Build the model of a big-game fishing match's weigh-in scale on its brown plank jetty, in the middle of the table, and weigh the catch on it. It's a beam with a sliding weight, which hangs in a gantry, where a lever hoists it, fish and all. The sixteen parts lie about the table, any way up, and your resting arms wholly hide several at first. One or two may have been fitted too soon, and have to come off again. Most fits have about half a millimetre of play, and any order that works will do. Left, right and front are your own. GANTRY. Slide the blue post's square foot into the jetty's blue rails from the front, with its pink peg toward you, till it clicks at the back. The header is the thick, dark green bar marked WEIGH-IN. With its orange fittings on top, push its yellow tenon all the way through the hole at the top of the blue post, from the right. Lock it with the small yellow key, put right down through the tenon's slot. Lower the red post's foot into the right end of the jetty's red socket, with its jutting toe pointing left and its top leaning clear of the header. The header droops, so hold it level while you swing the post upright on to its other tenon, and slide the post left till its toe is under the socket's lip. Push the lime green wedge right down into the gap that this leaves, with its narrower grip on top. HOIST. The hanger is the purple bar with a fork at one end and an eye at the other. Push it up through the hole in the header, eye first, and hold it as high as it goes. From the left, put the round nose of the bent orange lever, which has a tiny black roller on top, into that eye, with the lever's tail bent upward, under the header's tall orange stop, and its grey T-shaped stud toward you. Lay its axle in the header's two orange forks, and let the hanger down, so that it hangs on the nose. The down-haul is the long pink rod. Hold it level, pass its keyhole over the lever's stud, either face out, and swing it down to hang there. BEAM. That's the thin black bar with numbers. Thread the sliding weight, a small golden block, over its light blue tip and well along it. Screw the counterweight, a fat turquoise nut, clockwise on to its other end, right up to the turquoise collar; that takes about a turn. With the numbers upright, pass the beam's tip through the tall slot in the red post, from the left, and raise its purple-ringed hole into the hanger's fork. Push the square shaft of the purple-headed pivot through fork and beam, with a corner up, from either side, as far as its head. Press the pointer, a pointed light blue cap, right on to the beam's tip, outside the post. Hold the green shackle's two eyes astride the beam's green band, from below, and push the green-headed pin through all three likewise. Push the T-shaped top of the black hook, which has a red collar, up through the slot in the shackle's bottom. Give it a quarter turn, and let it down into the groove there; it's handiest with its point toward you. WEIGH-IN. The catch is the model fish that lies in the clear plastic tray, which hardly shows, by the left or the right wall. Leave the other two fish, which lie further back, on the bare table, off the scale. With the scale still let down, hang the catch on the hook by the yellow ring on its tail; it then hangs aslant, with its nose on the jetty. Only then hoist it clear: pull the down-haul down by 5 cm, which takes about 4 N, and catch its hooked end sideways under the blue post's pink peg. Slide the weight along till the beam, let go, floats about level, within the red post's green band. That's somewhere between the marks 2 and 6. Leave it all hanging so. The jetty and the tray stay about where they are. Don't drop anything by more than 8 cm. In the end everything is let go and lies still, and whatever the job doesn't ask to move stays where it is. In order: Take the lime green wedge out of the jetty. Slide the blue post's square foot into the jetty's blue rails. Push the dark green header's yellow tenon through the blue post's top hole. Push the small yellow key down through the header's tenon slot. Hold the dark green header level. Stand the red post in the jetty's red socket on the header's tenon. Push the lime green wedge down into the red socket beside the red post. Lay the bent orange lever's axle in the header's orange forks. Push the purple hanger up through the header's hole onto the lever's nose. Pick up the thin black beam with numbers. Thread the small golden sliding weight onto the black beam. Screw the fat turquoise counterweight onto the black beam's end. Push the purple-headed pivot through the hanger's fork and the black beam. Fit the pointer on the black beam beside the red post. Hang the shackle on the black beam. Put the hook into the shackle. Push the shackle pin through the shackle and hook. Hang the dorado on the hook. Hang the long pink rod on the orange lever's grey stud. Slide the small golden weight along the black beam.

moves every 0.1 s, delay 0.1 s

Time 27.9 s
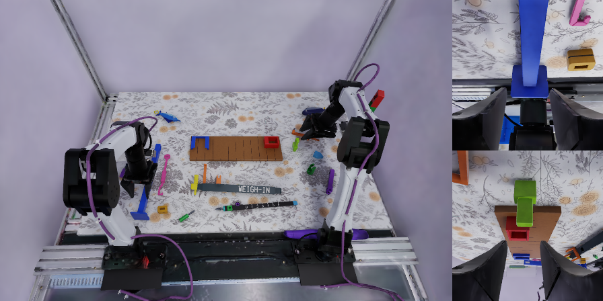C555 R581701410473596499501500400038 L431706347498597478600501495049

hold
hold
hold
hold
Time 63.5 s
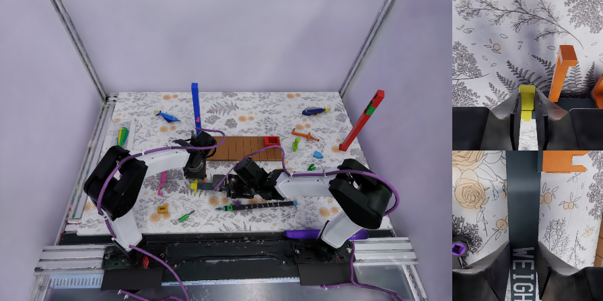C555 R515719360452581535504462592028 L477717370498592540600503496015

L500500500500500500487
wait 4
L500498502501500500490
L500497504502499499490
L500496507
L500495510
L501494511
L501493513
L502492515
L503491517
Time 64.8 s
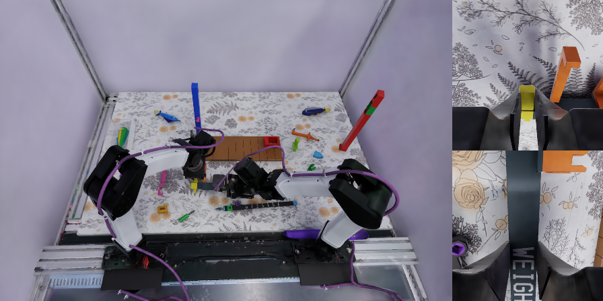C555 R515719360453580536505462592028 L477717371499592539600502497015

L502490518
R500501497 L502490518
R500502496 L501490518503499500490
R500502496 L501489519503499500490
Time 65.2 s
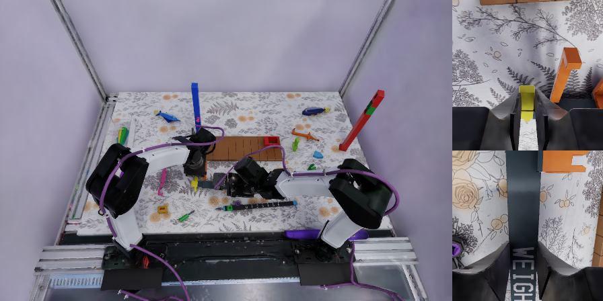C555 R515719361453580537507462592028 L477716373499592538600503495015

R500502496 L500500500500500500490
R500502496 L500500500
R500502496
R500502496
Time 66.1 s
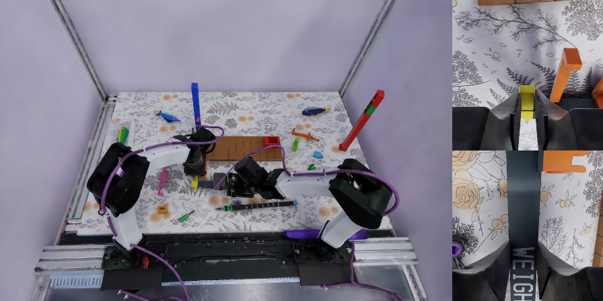C555 R515719361453580536507462592028 L477716372500593537600502495015

R500501497 L500494505505500500490
R500501498 L500492506506500500490
L500490508507500500490
L500488510508500500490
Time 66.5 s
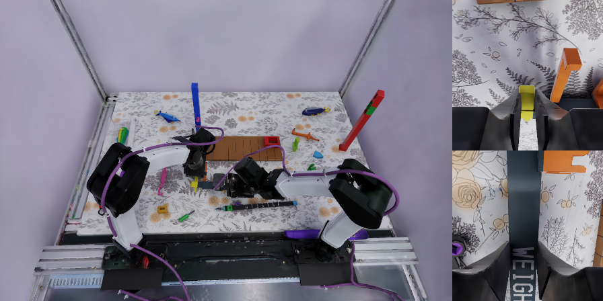C555 R515719361453580536505462592028 L477717372500593537600502495015

L501487512508500500490
L501486514508500500490
L501485517508500500490
L502484520508500500490
L502483522508500500490
L502482525508500500490
L503481527508500500490
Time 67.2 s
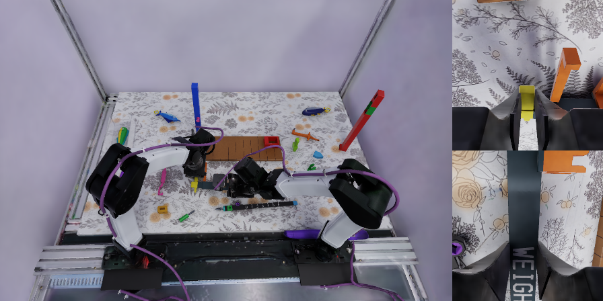C555 R515719361452580536505461592028 L477717372501593538600502494015

R501501498 L503480529508500500490
R502502498 L505481531508500500490
R503503497 L506481532508499499490
R504503496 L507481534509499499490
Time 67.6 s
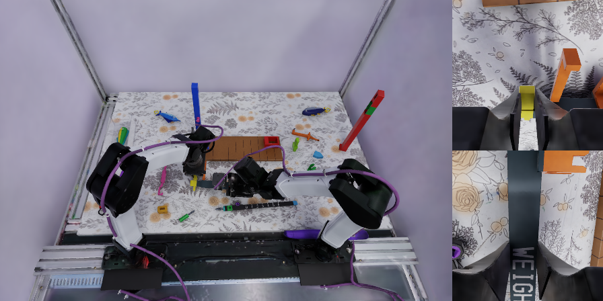C555 R514718361451579537506461592028 L476716373499593536600504493015

R504503496 L507481535510499498490
R504504496 L507480537510499497490
R504504495 L507480539511498497490
R504505494498499498490 L508479540511498497490
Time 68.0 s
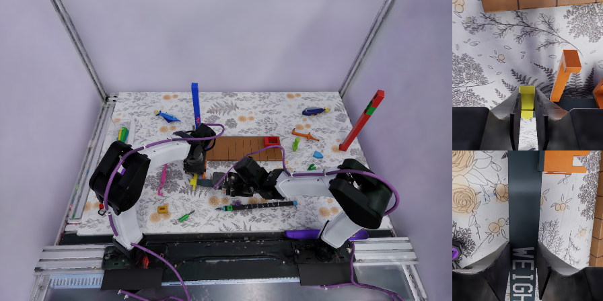C555 R514718362451578538507460591028 L476715374498594534600504492015

R504505493497499498490 L508480538511498497490
R505506492497498497490 L508481537512497496490
R504506492497498497490 L507482536513497496490
R505506491497498497490 L508482535513497496490
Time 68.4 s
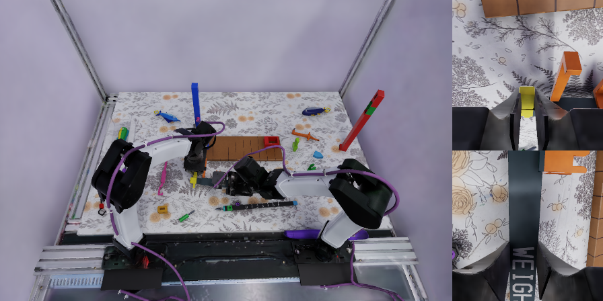C555 R514718363451578539508459591028 L476714375498594533600505492015

R505506491496498497490 L508482535513497496490
R505506491496498497490 L508482535513497496490
R505506491497498497490 L507482535513497496490
R504506491496498497490 L508483534513497496490
R504507491496498497490 L507483533512497496490
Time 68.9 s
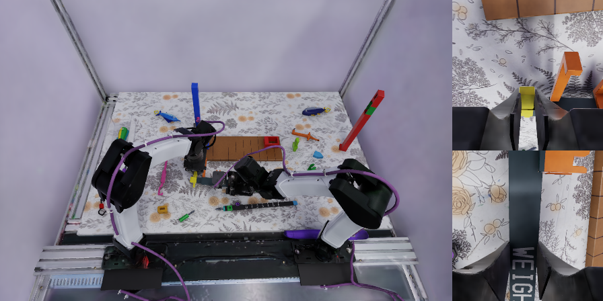C555 R514717363451578540508459591028 L476714375498594534599505491015

R505507490496498497490 L507484532512497496490
R505505487496497497490 L508481530512497496490
R505504484495497497490 L508480527513497495490
R505501478495496496490 L508475521513497495490
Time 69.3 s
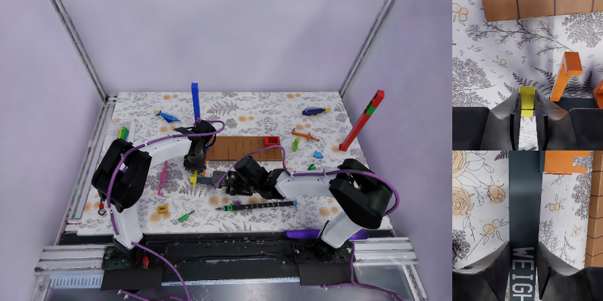C555 R514717363451577540508458591028 L476714376498594534599505491015

R505497472494495496490 L508471516513498495490
R504494466494494496490 L507466511514498495490
R504494462493494496490 L507463506514498495490
R504496459492493495490 L506463503514497495490
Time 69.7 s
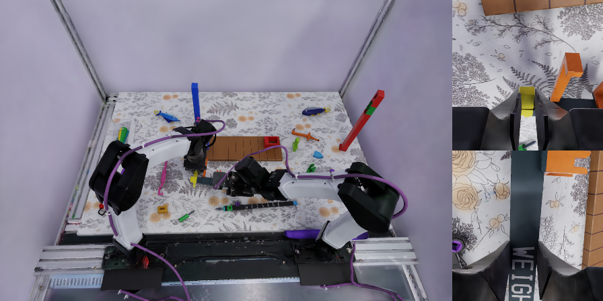C555 R514712359450577540507458590029 L477710373500594535599504489015

R505499458490493494490 L507465502514497495490
R506501458490493493490 L508466503514497495490
R506502459490493493490 L508466504514497494490
R506503461490493492490 L509467507514497494490
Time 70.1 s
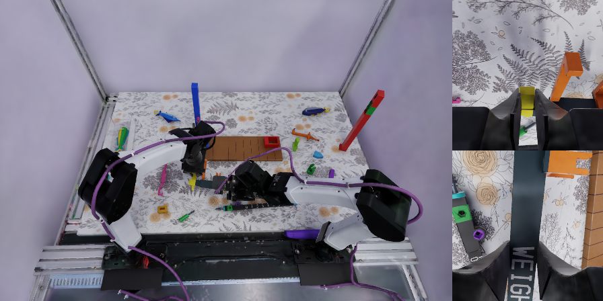C555 R514707353449577539506458591029 L476705367500594534599504489015

R507505462489492492490 L509469509515497494490
R508508465489492492490 L510471513515497494490
R508511467489492492490 L511474515515497494490
R508513471490494492490 L510477518514497494490
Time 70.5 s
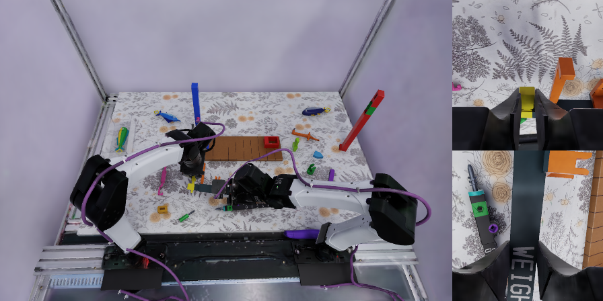C555 R514707345450581531497462593029 L477701366502592539599502489015

R508508486494500495490 L508482512510498496490
R506502503500507499490 L505488503505499498490
R503499509502510501490 L504491499503499499490
R501499510503511502490 L504492498
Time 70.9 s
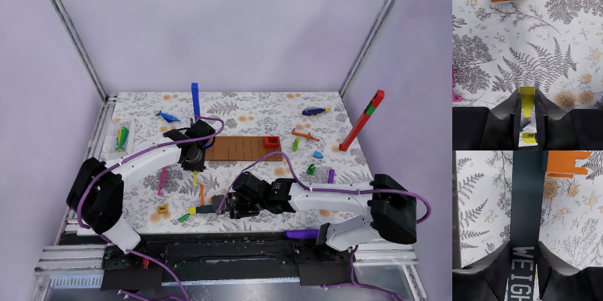C555 R515710337452586520486470594029 L478698370503589546600501491015

R502499510503511502490 L504492497
R502500510504512502490 L503492497
R503500510504513502490 L502493498
R502499511504513503490 L501496498
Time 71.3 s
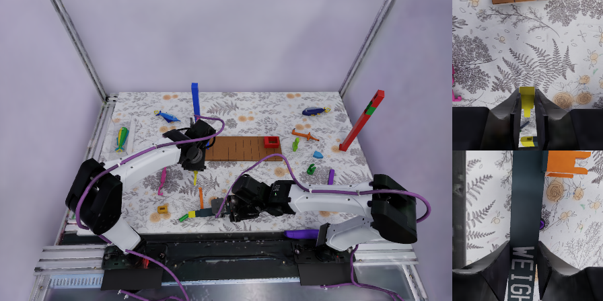C555 R515711334453586518483471594029 L479696370504588548600500492015

R501498513504514503490 L499500498
R501497514505514504490 L498502497
R500497514505514504490 L498502497
R500497514505515504490 L498502498
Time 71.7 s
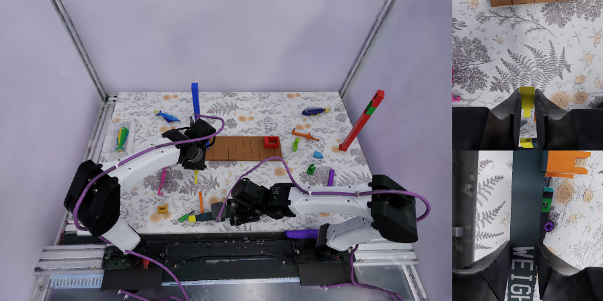C555 R516712332454587516481472594029 L479696370504587548600500492015

R499496515506515505490 L499502499
R498495516506515505490
R498495516506515505490
R498494518506515505490
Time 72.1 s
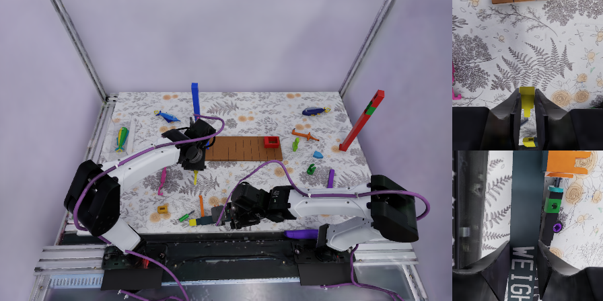C555 R516713330454587516481473594029 L478696369504588548600500492015

R498493520506515505490
R498493521506515505490
R498493521506515505490
R498493521506515505490
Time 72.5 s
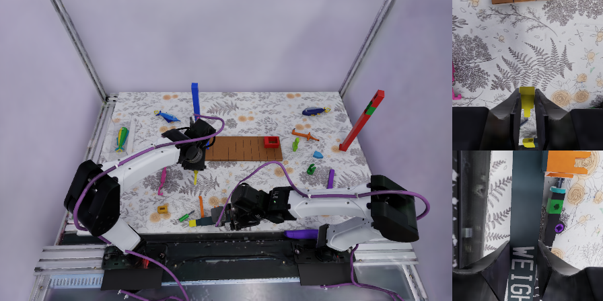C555 R516713330454587517482472594029 L479696369504588548600500492015

R499493520506514505490
R500495516505511504490
R502496512504508502490
R502497508503505501490
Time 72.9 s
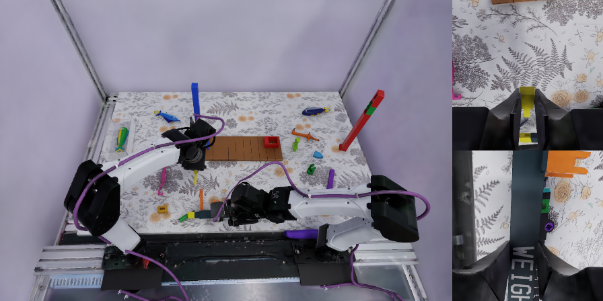C555 R515712334452584524492468595029 L479696369504588548600500492015

R501499504
hold
hold
hold
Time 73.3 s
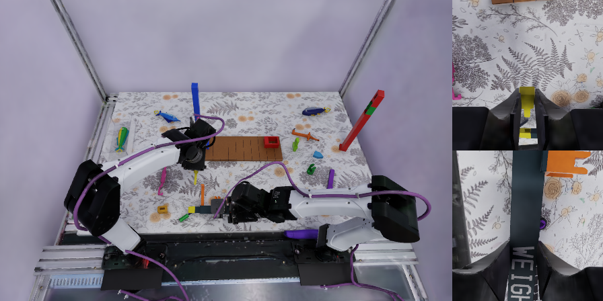C555 R515711335452583527495466594029 L479696369503588548600500492015

hold
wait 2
R503490511505499499490 L500485506505503499490
R506479524511498499490 L500470512511505498490
R510465540518498500490 L500450521519506497490
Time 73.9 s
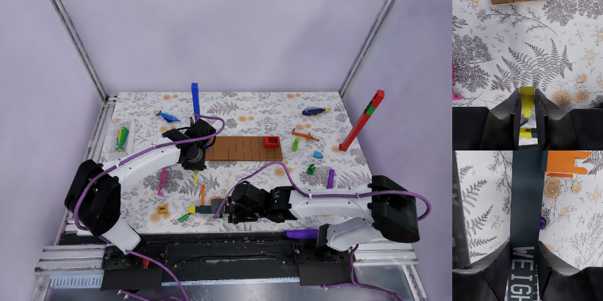C555 R516710337452583529496465593029 L479695370504587548600501491015

R512453551524497500490 L499433527525507497490
R512446557528496499490 L500423538530505495490
R510443559530496498490 L501420545532503495490
R507439560531495498490 L499423549531500496490
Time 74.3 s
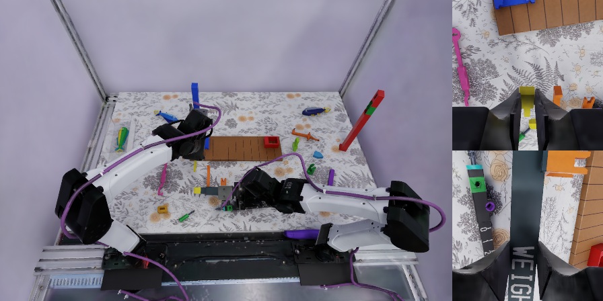C555 R521699352452575546496445584029 L480677377510574566599500485015

R504436562532495500490 L496425550531498497490
R503432563533494501490 L493421547531496497490
R497445546526495502490 L493441534524496497490
R496442546526494502490 L491438532524496497490
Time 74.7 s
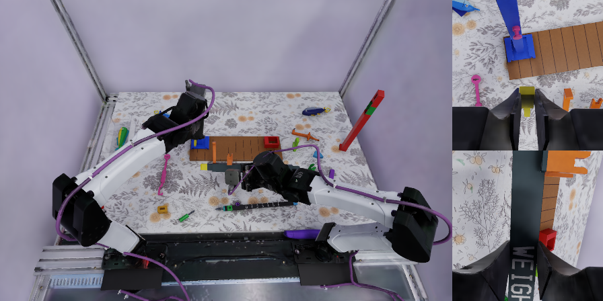C555 R526687369453562563494427568029 L479659390510555583599502487015

R495438548527494503490 L488434530524495497490
R498430557531494503490 L485420532528493496490
R495439546525494504490 L487432526524494496490
R491439545526492504490 L486432525524493496490
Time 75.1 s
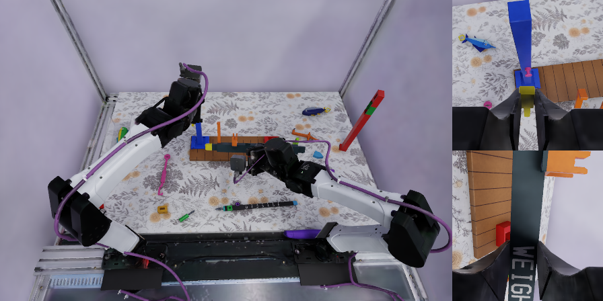C555 R531676383454547575494414551029 L477643397507538592600503491015

R491439547527491503490 L484432524523493497490
R493433555531491503490 L488429536524492496490
R493441544526493503490 L492444531520494496490
R491434543528492504490 L498454539518495497490
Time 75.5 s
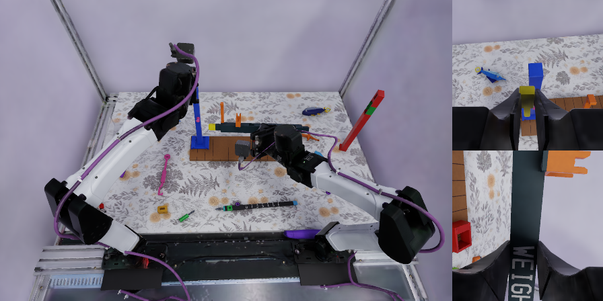C555 R533667397452533581492406534029 L474626405502520598600501498015

R489437537526492504490 L500474529512497499490
R490439537525492504490 L499476523510497498490
R493445532523494503490 L497479513508498498490
R491451524520493503490 L495479508508499498490
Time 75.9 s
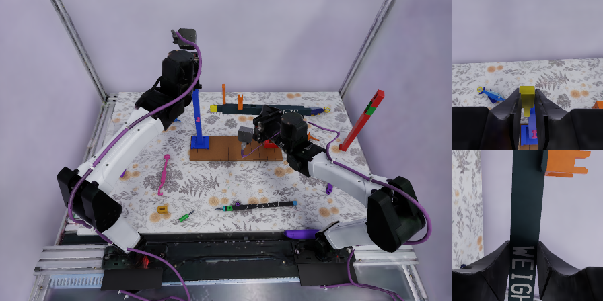C555 R533657407450520584493402518029 L475624411500515599600503500015

R489455519518493503490 L495480507507499497490
R485461514515494503490 L496484507506499498490
R482466510512495503490 L497487506505499498490
R480470506510496503490 L497488505505499498490
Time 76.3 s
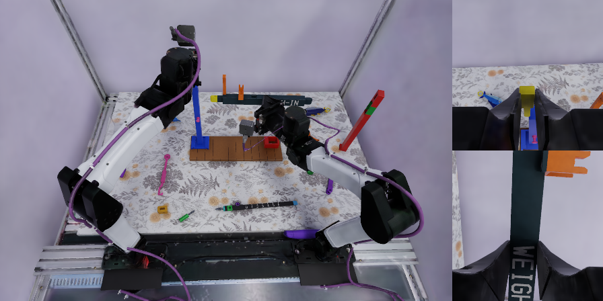C555 R533652411448512584493401510029 L475621412500513599600502500015

R480472505509496502490 L496489504505499498490
R479473504508496502490 L496489504505499498490
R479474505508497502490 L497490503504500499490
R482475506508498503490 L497494502503500499490
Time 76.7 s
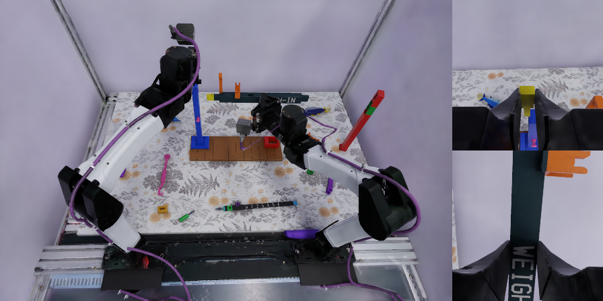C555 R529651411446511583493401508029 L475619413499510600600501501015

R486477505507498503490 L499497500
R489478504507498503490
R491476504507499503490
R491476504507499503490 L501502498
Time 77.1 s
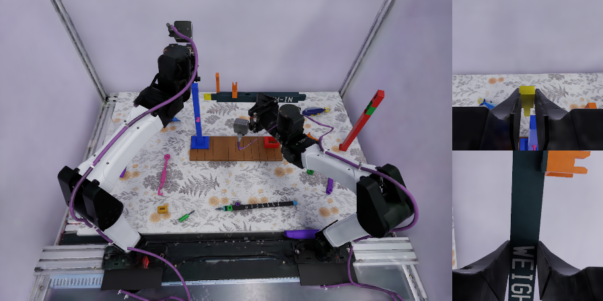C555 R528651411445510583493401508029 L474618414498508600600500502015

R492476504507499503490 L501503498
R492479503507498502490 L500503498
R495486501505499501490 L500503499
R497495500 L500503498
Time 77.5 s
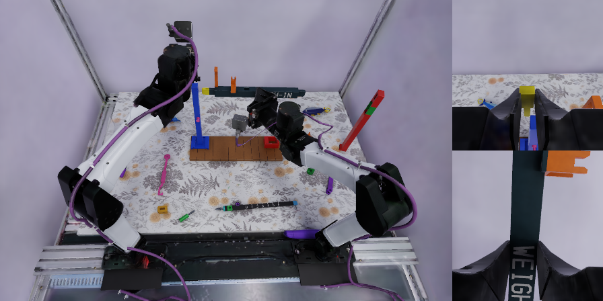C555 R526645412445504583495400501029 L474618414498508600600500502015

R498501500 L500501498
R499503500
R500502500
hold
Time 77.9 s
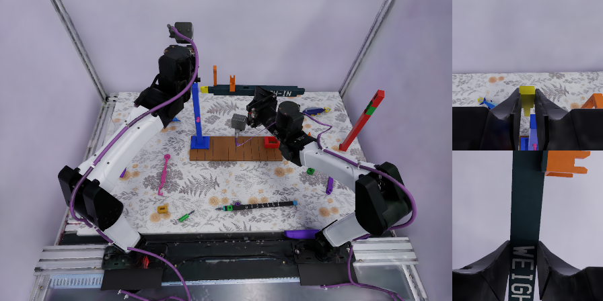C555 R525645412444503583495400500029 L474619414498508600600501502015

L500499498
L500499499
hold
hold
hold
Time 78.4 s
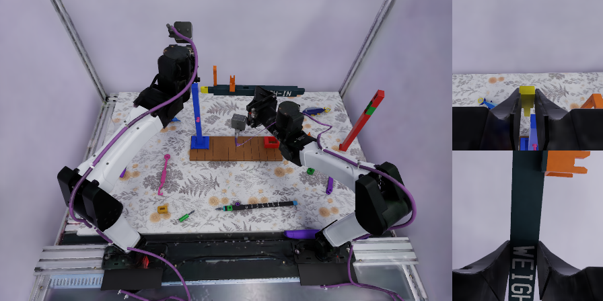C555 R525645412444503583495400500029 L474619413498508600600501502015

hold
R499501501499499501490
R498500503499498501490
R496499504500497501490
R496500506500497501490
R496502505499497501490
R498502503
hold
